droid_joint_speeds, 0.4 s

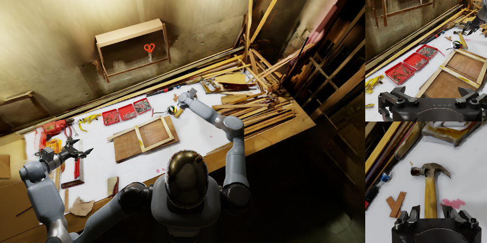R joints -159 -84 113 52 151 2 59, 734 6 58, 52 -2 -86, -50 -82 -29, 44. L joints 123 -38 -110 -93 -40 25 75, 301 570 250, 71 -40 -58, -48 -87 0, 103. Camera -126 6 1345, 48 2 -88, 4 -100 0

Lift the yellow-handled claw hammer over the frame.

[-0.10, -0.18, -0.03, -0.42, -0.03, -0.16, -0.18, 0.59, 0.00, 0.00, 0.00, 0.00, 0.00, 0.00, 0.00, 0.00]
